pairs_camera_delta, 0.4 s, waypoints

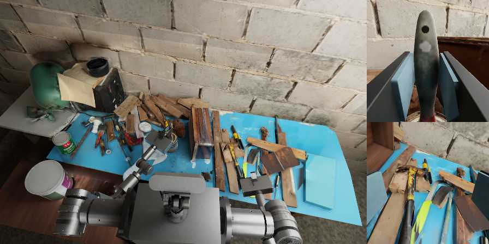R 385 275 1204, 1 -59 81, 96 -21 -16, 82. L -89 46 1347, 58 -69 43, 81 50 -31, 22. Camera 1362, 2 -57 -82

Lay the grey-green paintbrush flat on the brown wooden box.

R: position x=-72 y=-112 z=-2 rotation rx=+8.7 ry=-2.2 rz=-13.3 grip=-13 | L: position x=+2 y=-68 z=-85 rotation rx=-6.4 ry=-0.1 rz=-5.6 grip=-22
